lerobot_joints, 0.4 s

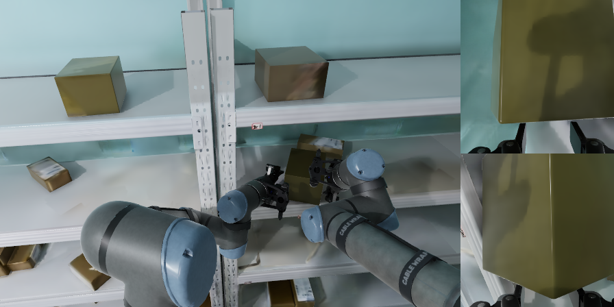R joints -71 -84 -119 -27 78 -64, 590 -291 58, 66 1 -75, 74 -20 64, 48. L joints -111 -114 -109 24 79 88, 625 -136 57, 80 -51 -32, -32 9 -94, 47. Camera -181 -5 696, 83 4 -55, 3 -100 -2
{"right_j1.pos": -70.5, "right_j2.pos": -83.7, "right_j3.pos": -119.4, "right_j4.pos": -27.4, "right_j5.pos": 78.0, "right_j6.pos": -63.8, "right_grip.pos": 55, "left_j1.pos": -110.9, "left_j2.pos": -113.5, "left_j3.pos": -109.3, "left_j4.pos": 24.1, "left_j5.pos": 78.5, "left_j6.pos": 87.7, "left_grip.pos": 54}

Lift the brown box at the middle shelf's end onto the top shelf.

{"right_j1.pos": -70.1, "right_j2.pos": -84.8, "right_j3.pos": -118.3, "right_j4.pos": -27.1, "right_j5.pos": 77.7, "right_j6.pos": -63.5, "right_grip.pos": 54, "left_j1.pos": -111.9, "left_j2.pos": -114.3, "left_j3.pos": -107.9, "left_j4.pos": 23.6, "left_j5.pos": 79.4, "left_j6.pos": 87.4, "left_grip.pos": 53}
